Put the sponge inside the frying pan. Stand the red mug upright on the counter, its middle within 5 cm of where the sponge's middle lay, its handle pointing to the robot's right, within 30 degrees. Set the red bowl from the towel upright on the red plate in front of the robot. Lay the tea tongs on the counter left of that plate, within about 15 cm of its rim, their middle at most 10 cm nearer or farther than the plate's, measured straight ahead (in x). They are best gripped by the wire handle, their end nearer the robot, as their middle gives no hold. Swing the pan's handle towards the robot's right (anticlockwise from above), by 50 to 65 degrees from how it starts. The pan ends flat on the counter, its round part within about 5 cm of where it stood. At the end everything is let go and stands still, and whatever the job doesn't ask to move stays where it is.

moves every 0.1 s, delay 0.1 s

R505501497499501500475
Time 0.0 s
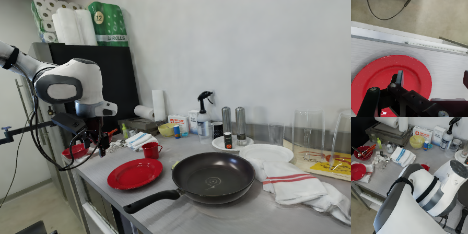C513 R413564408476595519418470548084e355453314

R510502493499502499475
R524506483497505498477
R539509473495508496487
R556513461493511494500
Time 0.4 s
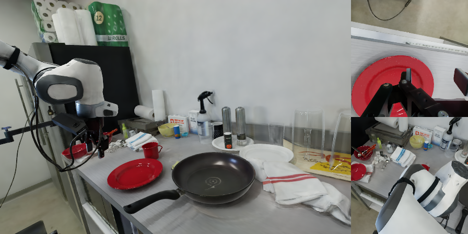C513 R415565406477596518418471550061e355453314

R568515455492514492500
R574516452491515492500
R577516452490516492500
R578517452490516492500
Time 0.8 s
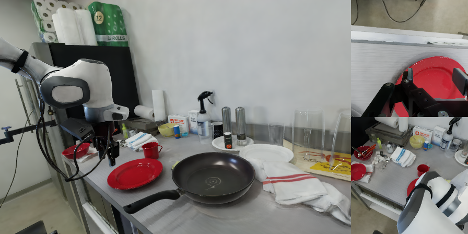C513 R433569392485598514424480562059e358452317

R578517453490516492500
R573516457491514493500
R567515461491513493500
R557513468492511494500
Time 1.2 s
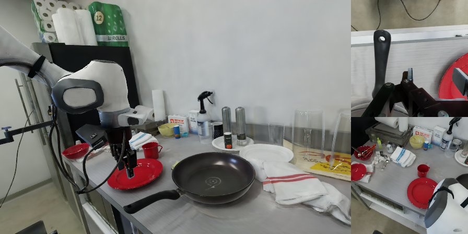C513 R453574378494600507433490574059e365452322

R549510473493509495500
R538507481495507496500
R530504486496505497500
R521502491497503497500
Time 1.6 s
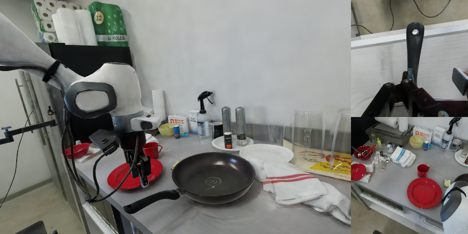C513 R465577371498600502439497579059e371453326

R515500494497502498500
R511499496498502498500
R509499496498501498500
R508499496
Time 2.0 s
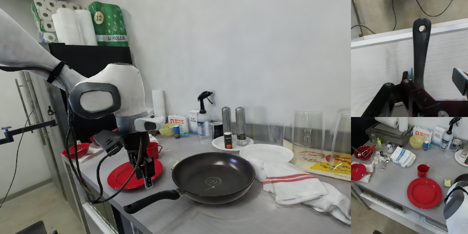C513 R467578370498600501440498580059e373454328

R508499496
R507499497
R506500498
R503500499
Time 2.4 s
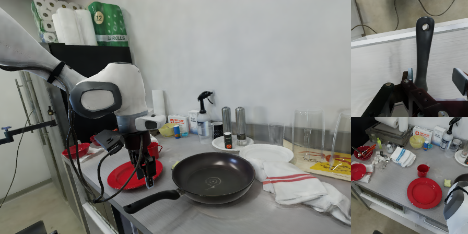C513 R469577369499600500441500580059e373454328

hold
hold
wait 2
R502505502500500500493
R505511503500501500493
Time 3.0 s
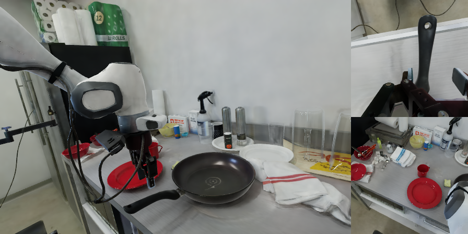C513 R469578369500600500441500581058e374454328

R510526505500501500495
R514539507
R512546507
R509548507
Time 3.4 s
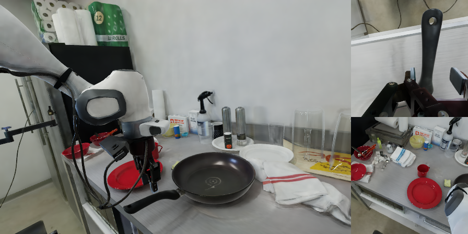C513 R472584369501600499441502581052e378455331

R505538506
R503526506
R501514506503499501460
R500505507503499501460
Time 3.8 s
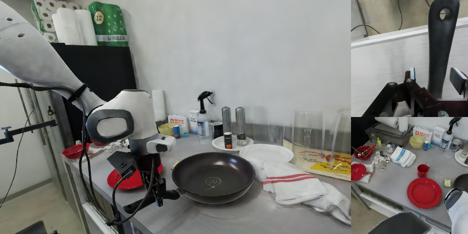C513 R473596369501600497442503582051e386458337

R499501506503499501460
R499499506503499501460
R498499506503499501469
R498499505503499501475
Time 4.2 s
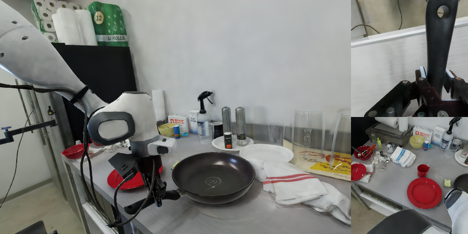C513 R474597369501600497442503582025e387459338

R501499502503497501475
R503499497503495501475
R511499486502490501490
R518499476501485500490
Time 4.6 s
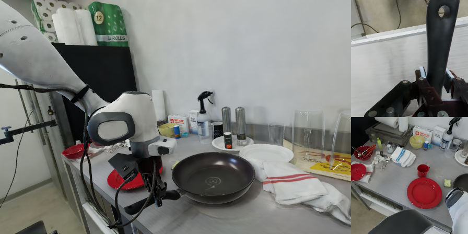C513 R474597369500600499440501580025e387459338

R529499465501480500490
R537499457501476501490
R545499454500474501490
R549499454500472501490
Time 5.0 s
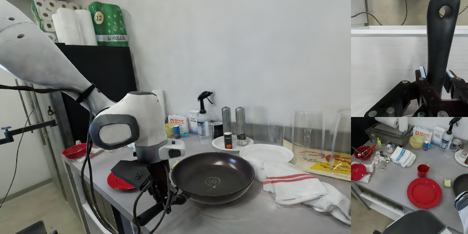C513 R482597359501600500426501567025e390460337

R553499458499472502490
R555500462500471502490
R558500468500471503490
R560500472500470503490
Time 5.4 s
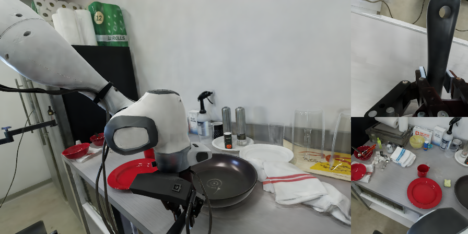C513 R497596345502600500410502543025e399465336

R562500479500470503490
R564500483500469503490
R560500489500472503490
R555500494501475503490
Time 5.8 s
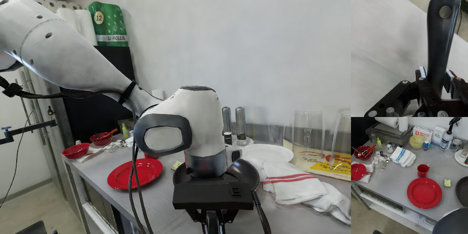C513 R515596337502600499401502515025e410472335

R542501498501481502490
R531501501501486502490
R518501502501492502490
R510501503501496502490
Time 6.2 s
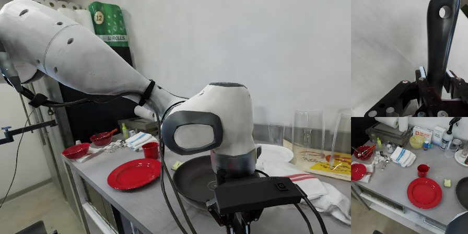C513 R527596335502600499400502496025e418480334

R505501503
R502501503
R501501503
R500501503
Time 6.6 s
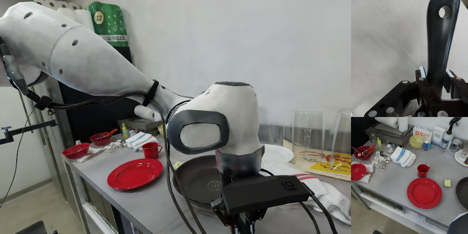C513 R528596335501600500400501493025e419481334

R499501503
R499501503
R499501503
R498501503
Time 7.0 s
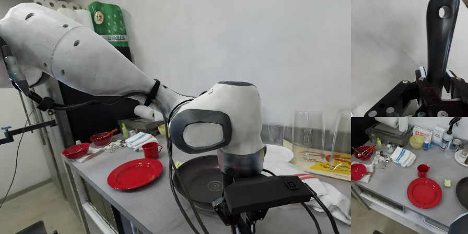C513 R529596335500600500400500493025e420482334

R498501502
R498501502
R498501502
R498500501
R498500501
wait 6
R498500500499500500530
R499499500499500500530
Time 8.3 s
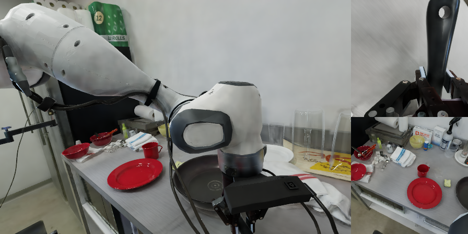C513 R529597336500600500400500493025e420482334

R499493500499500500530
R500487498499501500522
R501470496499501499513
R501454495
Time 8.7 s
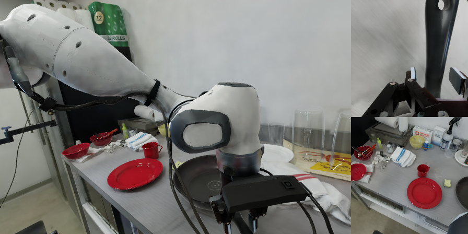C513 R528597338499600501400499493053e420482334

R495443514498495499529
R487438531497490498530
R478456553495484497527
R471475567494479497518
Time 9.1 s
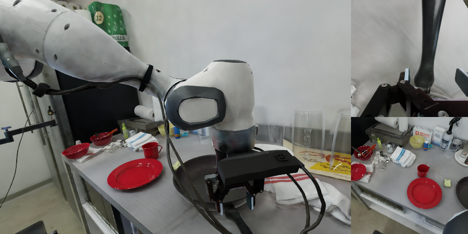C513 R527584345500600502401500488070e415477335

R464493572493476497509
R464502572493476496500
R467504569493475494500
R470503567494475493500
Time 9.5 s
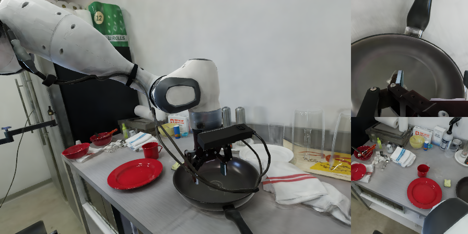C513 R516583371499600498406499466084e409473342

R472501567494475493500
R474500568495475493500
R476499569495475493500
R478500570496475493500
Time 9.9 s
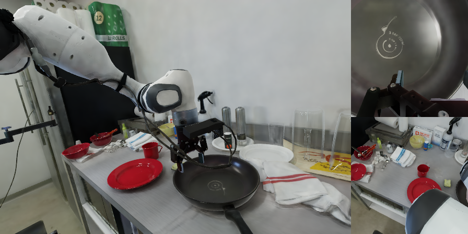C513 R504586397502600495417499444084e405473350

R480501571496474492500
R483504572496474492500
R488505569496476493500
R493505566496477493500
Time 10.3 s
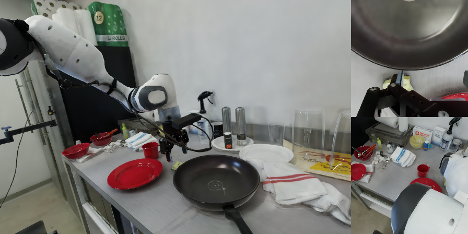C513 R491587420507599493433499426084e402473357

R500504555497481494500
R505503546497483494500
R510501531497488495500
R514499520497491495500
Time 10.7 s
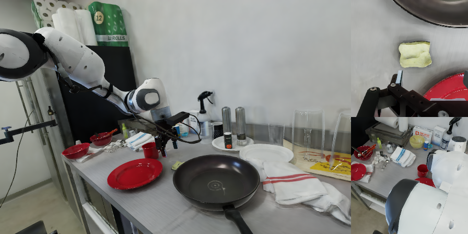C513 R484589438511599493447500415084e401477364

R516497509498494496500
R517495502498496496500
R517494499498497496500
R516494498498497496500
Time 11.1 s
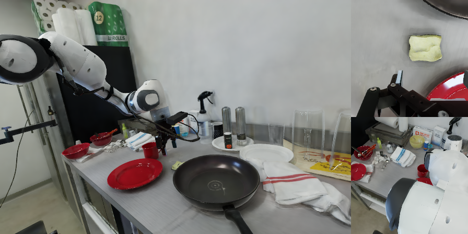C513 R484590443512599493451500413084e402479366

R516494497498497497500
R515495497498497497500
R514496497498498497500
R510498497
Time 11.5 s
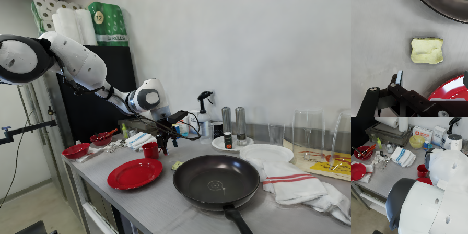C513 R486589443514599493453500412084e402479366

R506500497
R502500499
hold
hold
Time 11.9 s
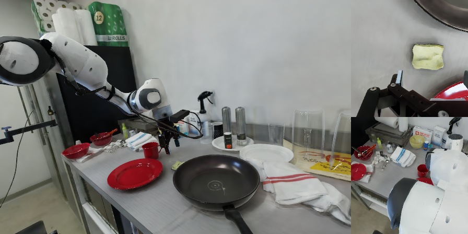C513 R488589442516598492453500411084e402480366

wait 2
R500506499
R501513498500501500500
R504531497500502500500
R507547496
R510553497
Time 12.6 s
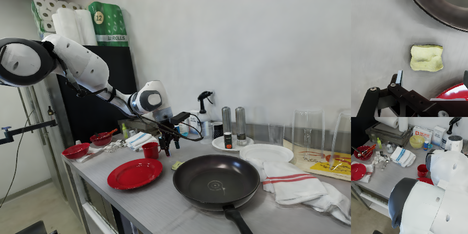C513 R488593441514598490453498412084e403482367

R511554499502502499500
R510541502502502498500
R509528504503502498500
R508514505503502498460
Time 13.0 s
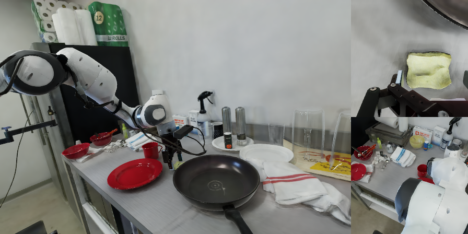C513 R489608439513599489453496412084e407488370

R507506505503502498460
R506501505503502498460
R505501504503502498460
R503503502503502498460
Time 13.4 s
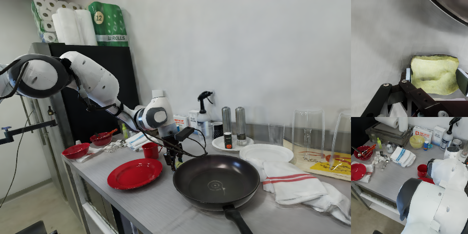C513 R491609440514598490453497412060e408490371

R502504501502502498460
R502504501502502499460
R500504500502502499460
R498498500
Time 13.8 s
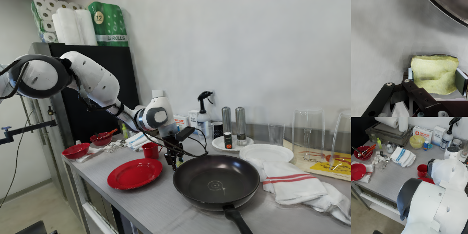C513 R492609440515598491452499412057e408490371

R496492500
R495475499
R494459498
R497450493
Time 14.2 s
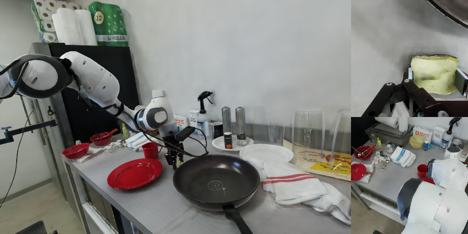C513 R492608441516598492451501413057e408489371

R499446486
R498456482
R496467481498499503490
R493480485498498504490
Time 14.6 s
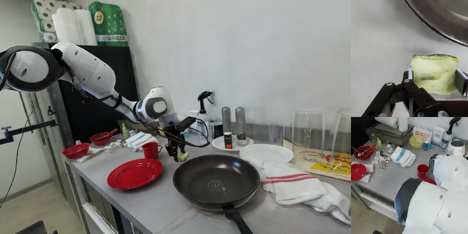C513 R496597439518598493450503414057e406485368

R489487490498498504490
R488490494498498504490
R487490495498498504490
R488490496499497504490
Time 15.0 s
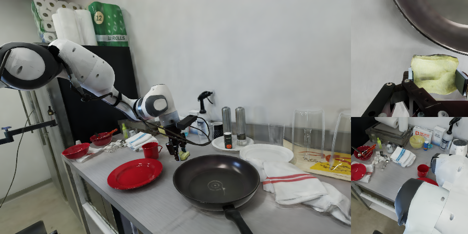C513 R496595437518598492449502414057e406484367

R488489496499497503490
R489490497499498503490
R491492498
R494495499
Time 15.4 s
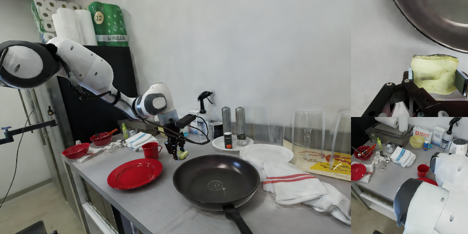C513 R494594437516598491451500413057e405483366

R497499500
hold
R501503500
R502502500
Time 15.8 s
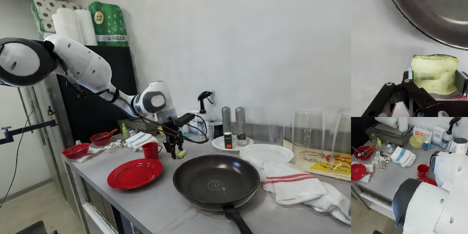C513 R493592436515598491452499412057e405481366

R502501501
R502501502
R502501502
R502501502
R502501502
R502501502
R503495501
R504489500
R512477491
R518466482
R532470462
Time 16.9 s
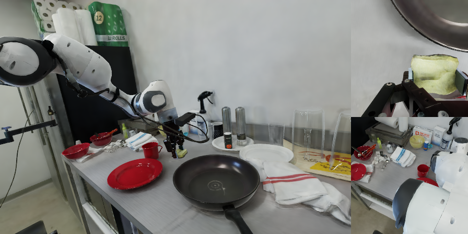C513 R494590435515598492452500412057e405481365

R543478446
R551492435
R554502431
R548520441
